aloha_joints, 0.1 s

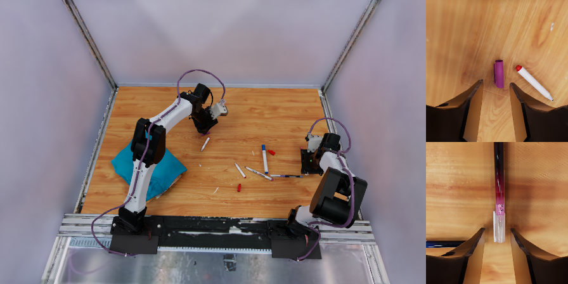R joints -23 81 40 -26 -8 -23, 247 -397 17, 39 0 -92, 1 -100 1, 31. L joints -27 133 114 -51 16 42, 440 55 43, 15 -39 -91, -94 -33 -2, 34. Camera -178 -12 970, 51 3 -86, 3 -100 -1
[-0.468, 2.322, 1.982, -0.892, 0.281, 0.729, 0.39, -0.408, 1.421, 0.692, -0.458, -0.142, -0.399, 0.36]

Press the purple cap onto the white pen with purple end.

[-0.470, 2.345, 1.940, -0.835, 0.278, 0.721, 0.39, -0.406, 1.379, 0.735, -0.571, -0.160, -0.399, 0.37]
